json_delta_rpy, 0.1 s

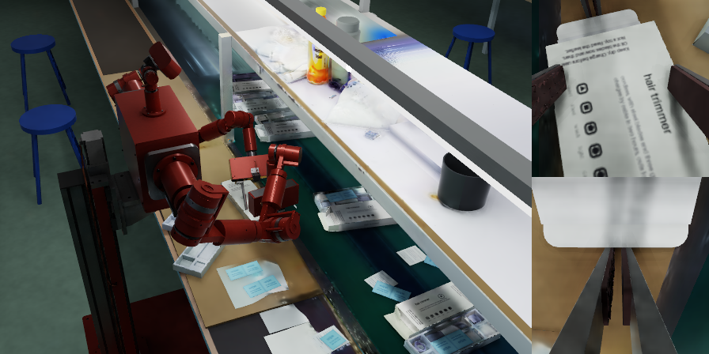R 339 -65 17, 0 -4 -100, 100 10 0, 5. L 327 47 50, -12 -64 -76, -98 18 0, 80. Camera -258 -1452 1267, 31 76 -56, 93 -38 0

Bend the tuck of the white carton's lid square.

{"right": {"position": {"x": -1.1, "y": 1.5, "z": 0.6}, "grip": 0.04}, "left": {"grip": 0.85}}
